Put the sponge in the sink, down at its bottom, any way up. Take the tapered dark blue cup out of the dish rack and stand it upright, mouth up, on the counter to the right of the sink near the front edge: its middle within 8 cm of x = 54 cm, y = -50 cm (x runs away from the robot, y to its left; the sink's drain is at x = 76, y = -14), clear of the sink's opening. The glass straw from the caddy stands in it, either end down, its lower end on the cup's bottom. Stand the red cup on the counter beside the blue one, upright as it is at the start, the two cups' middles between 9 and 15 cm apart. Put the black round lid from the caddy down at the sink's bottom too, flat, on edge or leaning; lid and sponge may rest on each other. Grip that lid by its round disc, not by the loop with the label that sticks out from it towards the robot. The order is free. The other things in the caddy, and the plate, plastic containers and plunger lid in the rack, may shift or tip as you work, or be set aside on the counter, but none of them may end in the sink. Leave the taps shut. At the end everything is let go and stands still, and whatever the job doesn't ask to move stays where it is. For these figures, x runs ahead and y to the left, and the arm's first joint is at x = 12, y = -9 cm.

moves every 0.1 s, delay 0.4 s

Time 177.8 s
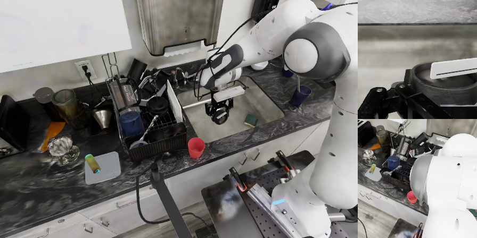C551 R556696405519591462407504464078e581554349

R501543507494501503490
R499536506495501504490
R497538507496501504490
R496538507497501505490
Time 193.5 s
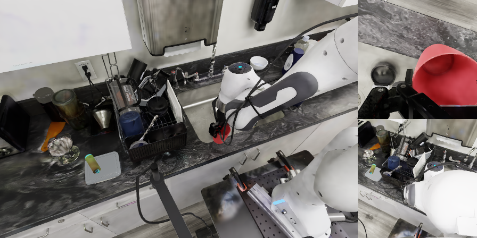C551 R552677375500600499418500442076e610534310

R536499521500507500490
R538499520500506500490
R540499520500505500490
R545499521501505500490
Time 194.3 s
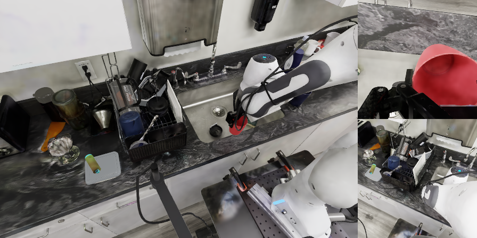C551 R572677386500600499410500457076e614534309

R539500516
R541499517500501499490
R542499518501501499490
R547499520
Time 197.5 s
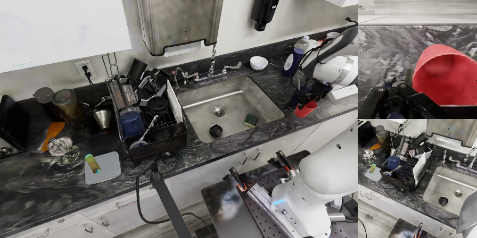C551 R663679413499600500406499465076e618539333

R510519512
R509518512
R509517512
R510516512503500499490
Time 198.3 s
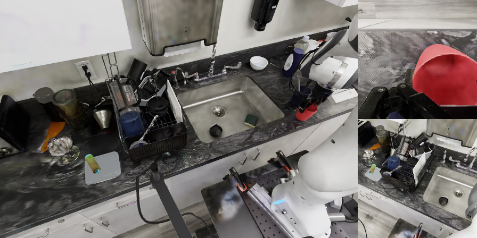C551 R666686414499600497406498465076e617543343

R509507511
R509507511
R509507511
R509507509
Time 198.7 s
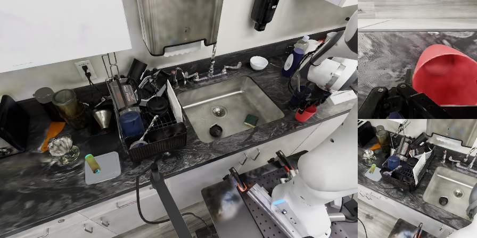C551 R666688414499600498406498465076e617544344

R506505506
R503503503
hold
hold
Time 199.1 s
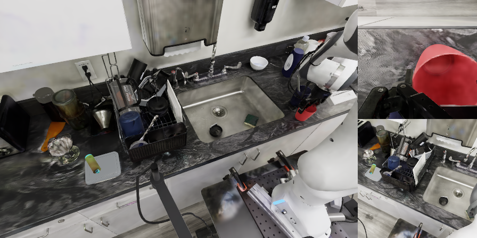C551 R667689416499600500406499465076e617544346

R499498500
R499498499
R499498499
R499498499
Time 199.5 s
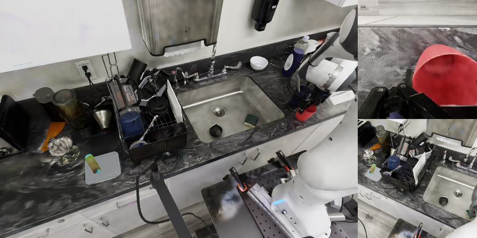C551 R668690417500600500406500465076e617546348

R499498499
R499498499
R499498499
R499498499
R499498499
R499498499
R499499498
R499500498
R499500497
R499501497
R499500497
R499500498
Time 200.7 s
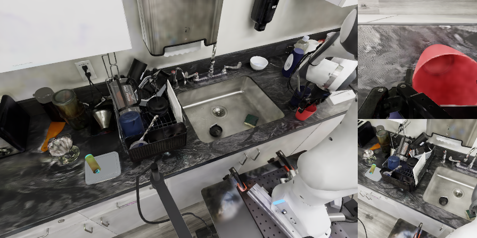C551 R668690417500600500406500465076e617545347

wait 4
R500500500500500500514
R500500500500499500512
R500500500500499500512
R500500500500499500506
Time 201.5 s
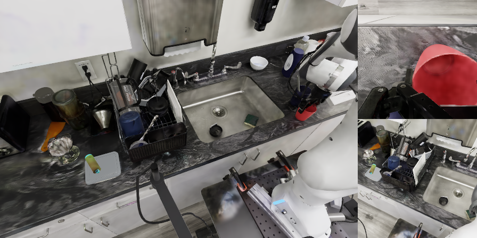C551 R668690417500600500406500465076e617545347

hold
hold
hold
hold
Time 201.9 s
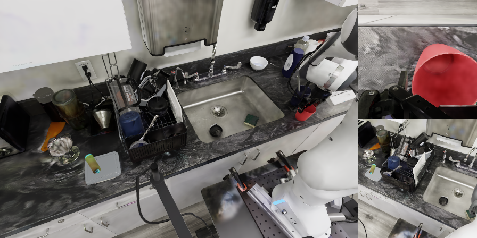C551 R668690417500600500406500465088e617545347

hold
hold
hold
R500481500
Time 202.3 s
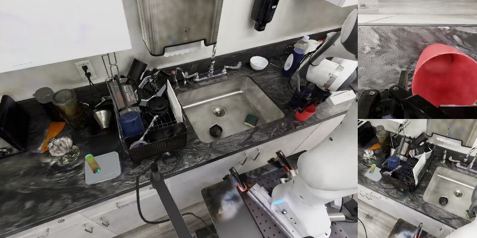C551 R668690417500600500407500464088e618545346

R500461500
R493444499
R484434500
R469435499
R459440497
R466461496
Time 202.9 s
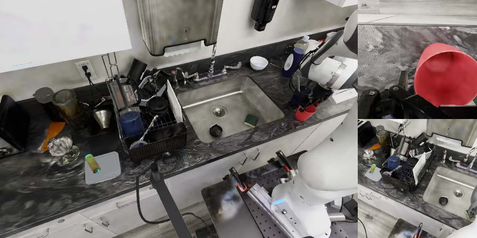C551 R669681417500600500407500462088e618542339

R478478495
R491493495499503499500
R498500495498503498500
R500502497497503498500
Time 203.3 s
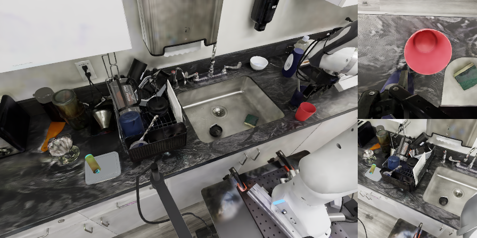C551 R660665418499600501407500462088e620537327

R501501499498502498500
hold
hold
hold
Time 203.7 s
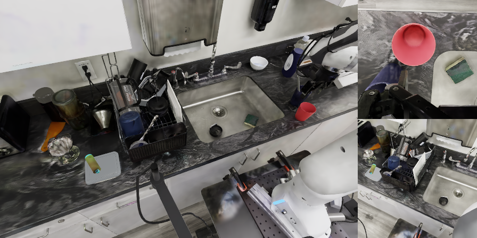C551 R658663416499600501407499463088e621536322

hold
hold
hold
hold
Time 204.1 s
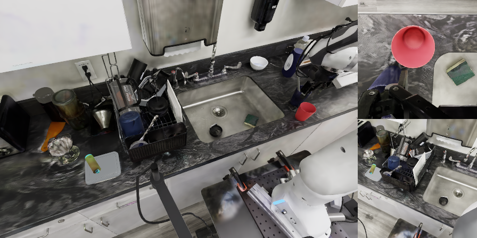C551 R658664416500600500407500464088e621536322

hold
hold
hold
hold
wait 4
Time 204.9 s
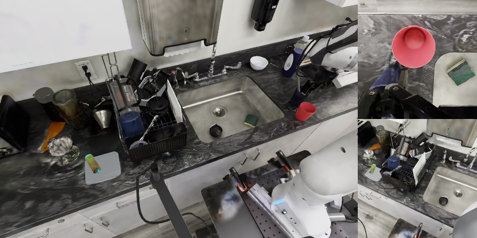C551 R658663416500600500407500464088e621536322

hold
hold
hold
hold
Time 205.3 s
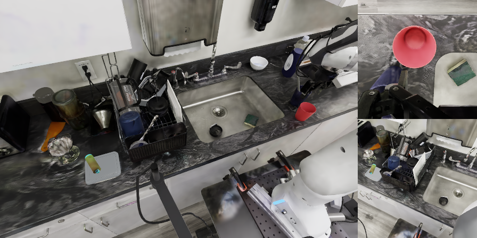C551 R658664416500600500407500464088e620536322

hold
hold
hold
hold
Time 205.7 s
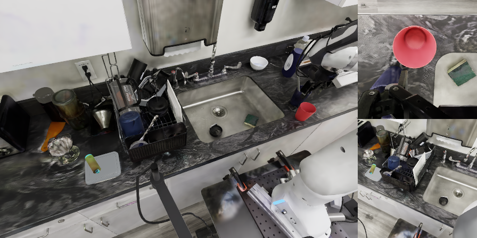C551 R658664416500600500407500464088e620536322

hold
hold
hold
hold
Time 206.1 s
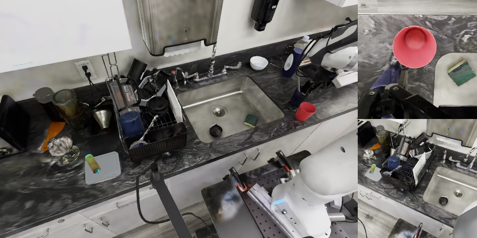C551 R658664416500600500407500464088e620536322

hold
hold
hold
hold
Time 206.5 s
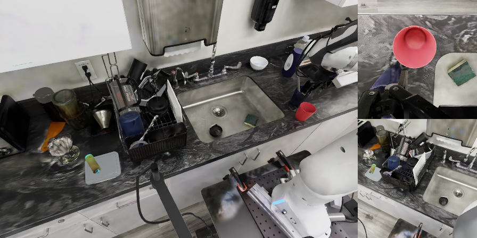C551 R658664416500600500407500464088e620536322

done
